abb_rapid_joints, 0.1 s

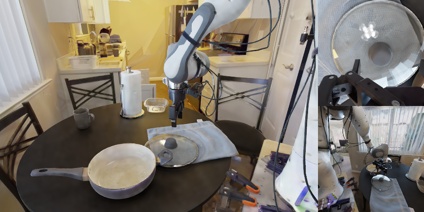R joints 1 14 -11 -138 7 149 -27, 479 -84 161, -3 2 -100, -23 97 3, 89. Camera 109 572 568, 54 -75 -39, -82 -58 -2
MoveAbsJ [1.3,13.6,-11.0,-138.2,6.6,149.2,-27.2], vmax, fine, tool0;
g_MoveTo 88.6;

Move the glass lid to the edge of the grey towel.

MoveAbsJ [0.7,19.8,-9.1,-135.8,8.6,154.4,-30.3], vmax, fine, tool0;
